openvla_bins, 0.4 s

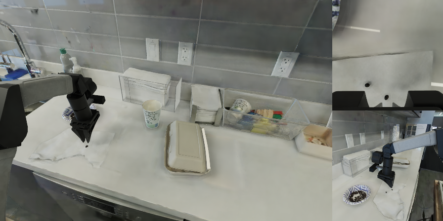R -322 118 693, -1 75 66, 99 12 -11, 17. Camera 564, 2 -79 -62

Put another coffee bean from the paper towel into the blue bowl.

127 135 132 128 128 128 59
